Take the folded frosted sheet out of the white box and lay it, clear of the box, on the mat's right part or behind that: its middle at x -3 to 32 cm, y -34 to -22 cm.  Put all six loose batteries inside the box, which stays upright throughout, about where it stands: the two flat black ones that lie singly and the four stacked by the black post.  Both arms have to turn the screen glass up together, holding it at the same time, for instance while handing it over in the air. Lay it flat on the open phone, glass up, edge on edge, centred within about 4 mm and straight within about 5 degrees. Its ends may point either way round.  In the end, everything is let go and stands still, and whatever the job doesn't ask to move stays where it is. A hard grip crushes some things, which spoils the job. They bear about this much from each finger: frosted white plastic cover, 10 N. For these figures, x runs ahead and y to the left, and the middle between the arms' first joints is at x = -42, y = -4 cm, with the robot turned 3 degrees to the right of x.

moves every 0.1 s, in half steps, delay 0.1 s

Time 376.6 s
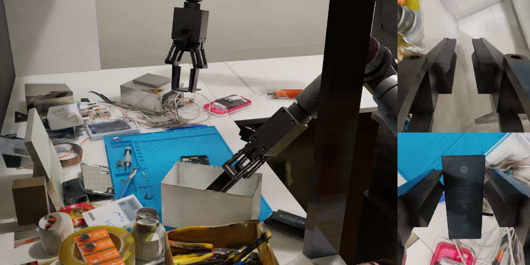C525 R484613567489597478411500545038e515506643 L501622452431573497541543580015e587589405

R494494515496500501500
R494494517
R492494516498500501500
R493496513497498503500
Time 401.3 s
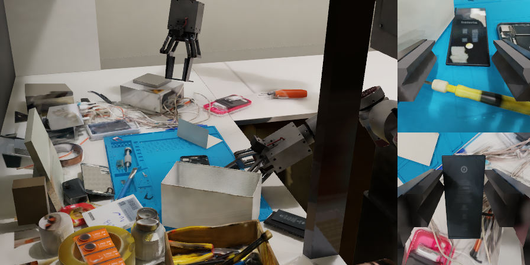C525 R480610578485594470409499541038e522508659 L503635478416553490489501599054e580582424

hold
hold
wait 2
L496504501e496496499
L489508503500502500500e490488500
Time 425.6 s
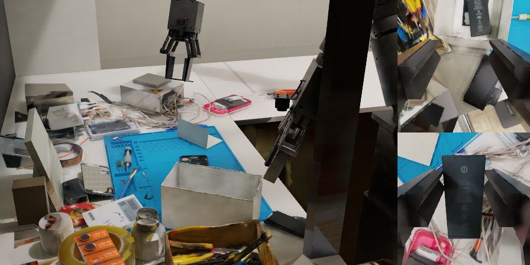C525 R480610578485594470409499541038e522508659 L526609447461592495516513598047e584584434

L518586517495538472500e516518496
L533612523497546462500e522524495
L543618525501548461500e524524496
L546602524506540468500e522520495
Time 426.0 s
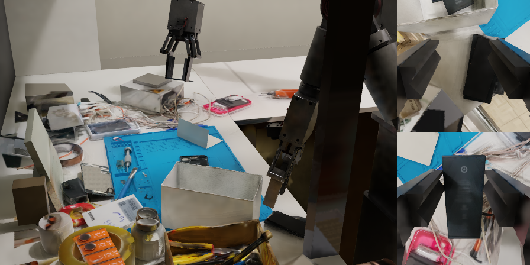C525 R480610578485594470409499541038e522508659 L530627451480598500547509588047e586587433

L535566517505524481500e516514496
L515528506502510492500e506506500
L504506501
hold
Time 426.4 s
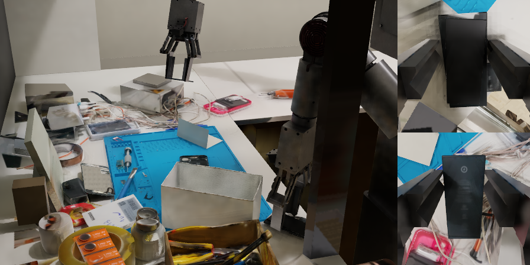C525 R480610578485594470409499541038e522508659 L536638454492600505561501579047e589590432

hold
hold
L500500500500500500484
L498500500500500500484
L500500500500500500490
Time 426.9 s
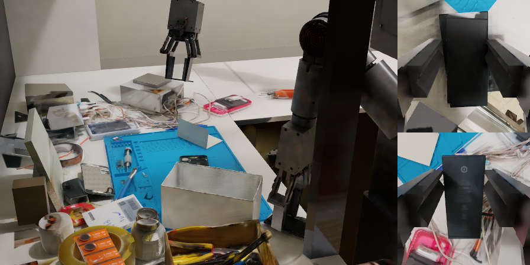C525 R480610578485594470409499541038e522508659 L536638454492600505561501579040e589590432

L500500500500500500494
L500500500500500500494
L500500500500500500494
L500500500500500500504
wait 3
L498490500497496503500e500500500
L498466500493490513500e501500502
L500440502490488524500e505500503
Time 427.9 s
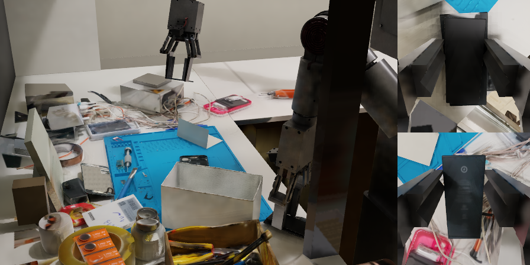C525 R480610578485594470409499541038e522508659 L535637454490599503559503581038e589590433

L508424510490486532500e509502506
L516424517494486533500e511502507
L522438520499490529500e511502507
L517462515501494519500e507502504
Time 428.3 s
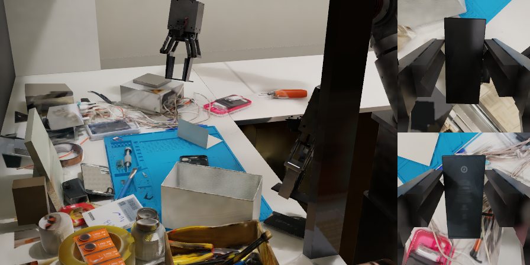C525 R480610578485594470409499541038e522508659 L538620456466594496545520587038e590590434

L509486506500498508500e504502501
hold
hold
hold
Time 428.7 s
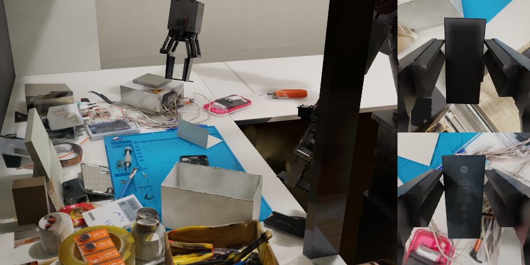C525 R480610578485594470409499541038e522508659 L539618458463593496544522587038e590589434

hold
L460480502504494509500e486490499
L372426507509482531500e455464499
L313374505513474549500e434444500
L343380500510480542500e445448498
L429438497503492519500e473474499
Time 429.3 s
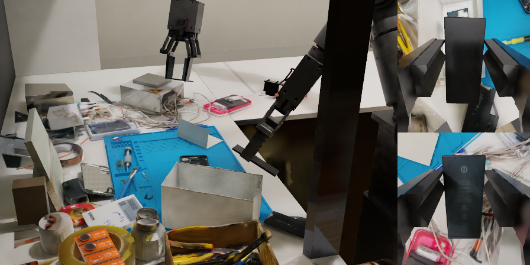C525 R480610578485594470409499541038e522508659 L514603459444583495527524593038e584584434

L484484498
hold
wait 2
L489534495508494494500e509512498
L471614483524480479500e531536493
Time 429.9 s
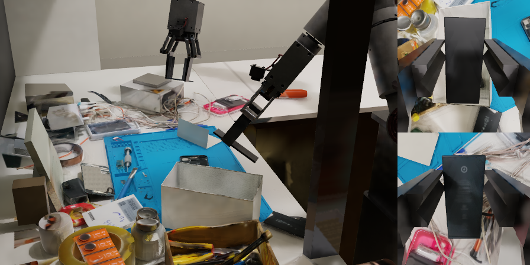C525 R480610578485594470409499541038e522508659 L507600458441580496523522595037e582583434

L471684468533468467500e548552491
L491668469528472470500e543542494
L503582486512488484500e521520497
L502518499
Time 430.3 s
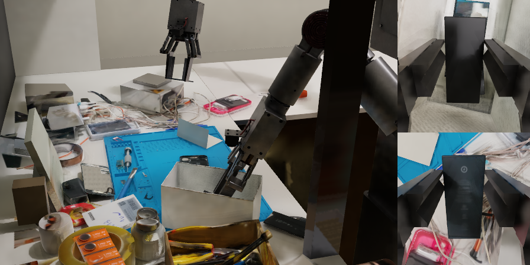C525 R480610578485594470409499541038e522508659 L504628453456590501509503600037e588589432

hold
hold
hold
L500500502500500500514
L500500502500500500508
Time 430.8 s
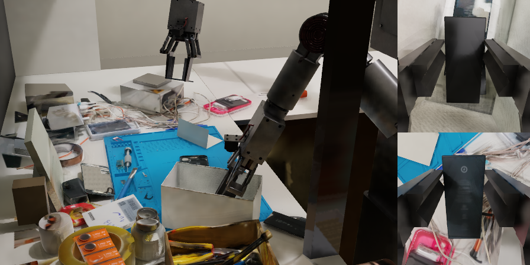C525 R480610578485594470409499541038e522508659 L504629452457590501508502600040e588589433

L500500500500500500505
hold
hold
hold
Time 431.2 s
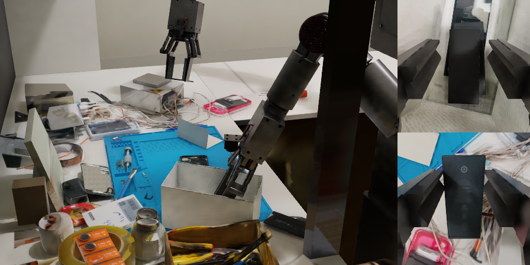C525 R480610578485594470409499541038e522508659 L504629452457590501508502600046e588589433

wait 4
L504492499e500500500
L519474497498502501500e498498501
L537454493492504500500e496494501
L555442487490504500500e491490504
L564434483487506501500e489488503
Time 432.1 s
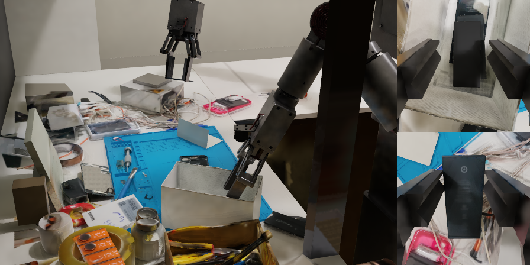C525 R480610578485594470409499541038e522508659 L510622451457590499510506599046e588588433

L569438480487506501500e489488503
L565446479489506501500e491488504
L554460483492504500500e493490504
L534478488494502500500e493494502
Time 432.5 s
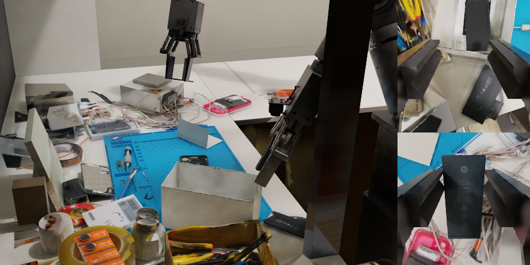C525 R480610578485594470409499541038e522508659 L524611447456590493513514598046e586586434

L514490495e498498501
hold
hold
hold
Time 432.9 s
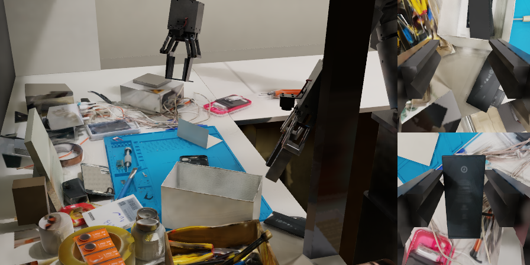C525 R480610578485594470409499541038e522508659 L527608446456589492514516598046e585586434

hold
L500500500500500500510
L500500500500500500510
L500500500500500500507
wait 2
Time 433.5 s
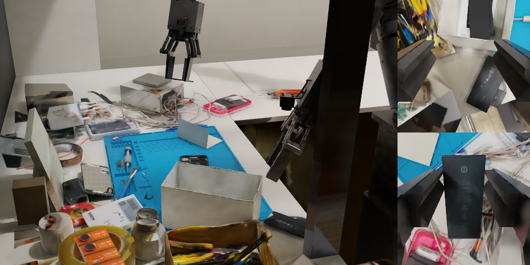C525 R480610578485594470409499541038e522508659 L526608446456589492514516598055e585586434

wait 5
L501514502500506494500e500502498
L504550509496520483500e507508496
L514590520495534470500e516516494
L528620528500540461500e520522493
L539626533506542458500e522522493
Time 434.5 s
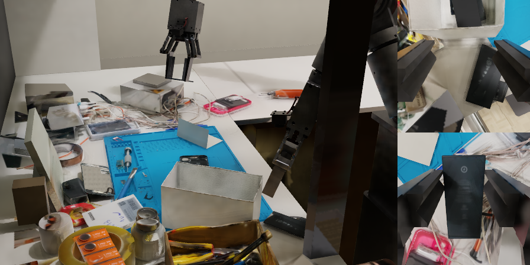C525 R480610578485594470409499541038e522508659 L528621450469595497535515593055e587588433

L542608531509536465500e520520495
L532570522507522479500e515514498
L514528510504508491500e509506498
L504506501
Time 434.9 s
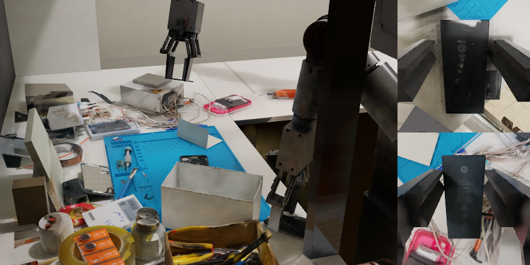C525 R480610578485594470409499541038e522508659 L535640455490599506556501583055e590591432

hold
hold
hold
L500500500500500500483
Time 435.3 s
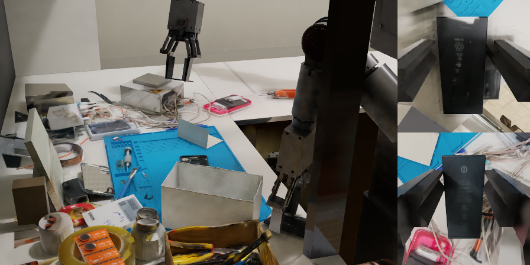C525 R480610578485594470409499541038e522508659 L535640455490599506556500583055e591591432

L500500500500500500483
L500500500500500500488
L500500500500500500494
L500500500500500500494
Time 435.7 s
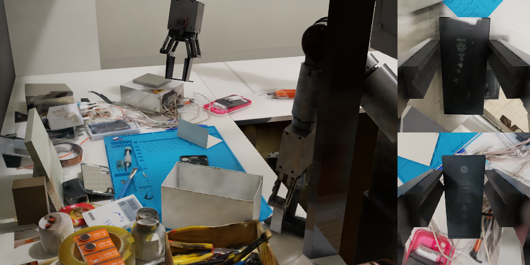C525 R480610578485594470409499541038e522508659 L535640455490599506556500583045e590591432

L500500500500500500493
hold
L500500500500500500504
hold
L500502500500500500490
L500488500497498503490e502500500
L503454503492496515504e499496504
L508422508487496526500e499494506
L517412513486498530500e496490509
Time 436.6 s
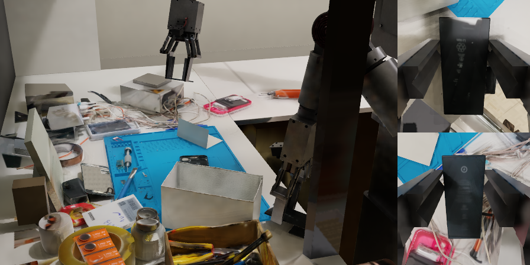C525 R480610578485594470409499541038e522508659 L535633455483599502554508584045e590590433

L524422512489498528500e496490509
L518448509493500519500e498494508
L507480504496502507500e499496504
hold
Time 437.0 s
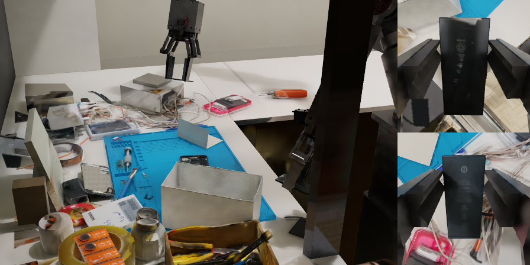C525 R480610578485594470409499541038e522508659 L539620457467594495550522584045e590589434

hold
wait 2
L458472502507492514500e490494498
L367402497519478546490e469478490
L306332482526472568504e452464486
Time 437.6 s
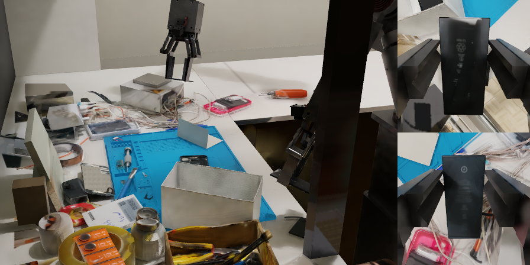C525 R480610578485594470409499541038e522508659 L527612458454589498541523588045e587587434

L344340473520476559500e458466487
L432418485510490527500e481484495
L484480496502498507490
hold
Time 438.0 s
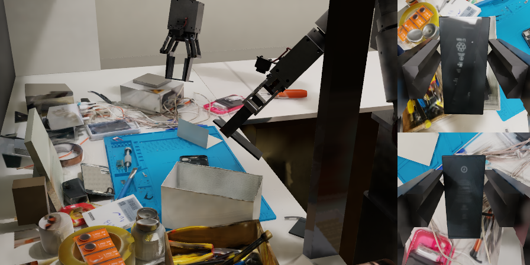C525 R480610578485594470409499541038e522508659 L508591455433574500526523594045e582583432

L500500500500500500504
hold
hold
L494518500503498497500e506506500
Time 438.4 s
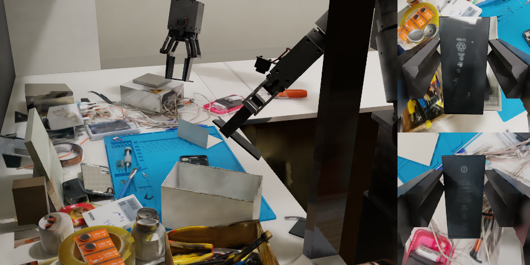C525 R480610578485594470409499541038e522508659 L507591454433574500525523594045e582583432

L477564500509494488500e519520499
L466622498516490477500e535534501
L470660495519486472500e545542501
L485662494519486474500e545538501
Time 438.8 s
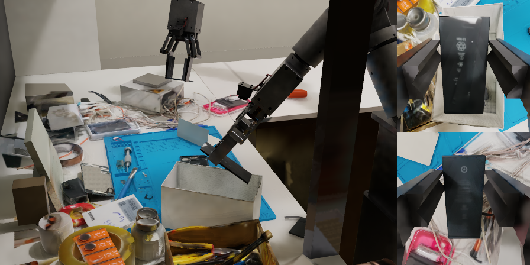C525 R480610578485594470409499541038e522508659 L501613454443582503521510597045e587588432

L499618496513492483500e533526500
L504552499504496491500e515512500
L502512500
hold
